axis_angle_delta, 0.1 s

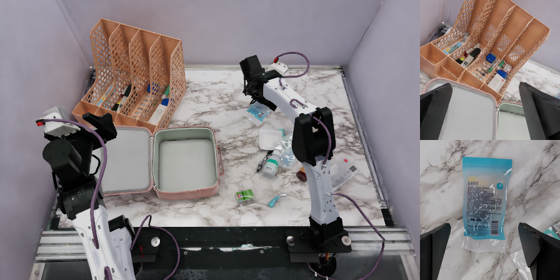R 525 -172 92, 55 -43 -71, -62 -79 0, 88. L 267 361 310, 99 12 -6, 13 -91 40, 89. Camera -172 50 968, 50 -1 -87, -1 -100 1

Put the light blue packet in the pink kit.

right position: 0.6 0.0 -1.1; rotation: 0.78 0.57 -0.26 3.3; gripper: 8.8
left position: 0.0 0.0 0.0
